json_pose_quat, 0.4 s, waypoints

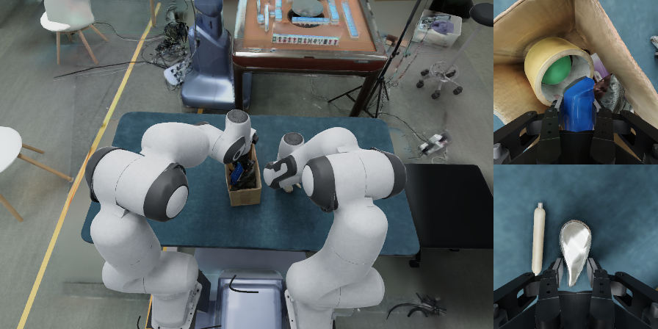R 468 -151 24, 0 0 -100, -74 67 0, 32. L 468 44 129, 0 0 -100, -41 -91 0, 32. Camera -114 -19 1136, 51 3 -86, 6 -100 0
{"right": {"position": [0.468, -0.151, 0.024], "rotation": [0.001, 0.405, -0.915, 0.000], "gripper": 0.032}, "left": {"position": [0.468, 0.044, 0.129], "rotation": [0.000, 0.978, -0.210, -0.002], "gripper": 0.032}}

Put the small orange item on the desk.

{"right": {"position": [0.468, -0.151, 0.025], "rotation": [0.001, 0.405, -0.914, -0.001], "gripper": 0.000}, "left": {"position": [0.470, 0.044, 0.190], "rotation": [0.000, 0.977, -0.211, -0.002], "gripper": 0.031}}
